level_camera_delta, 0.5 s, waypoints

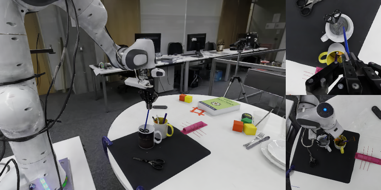R 24 372 769, 5 100 -1, -72 4 70, 7. Camera 576, -1 37 93, 100 3 0

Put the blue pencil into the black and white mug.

R496526486500500500493
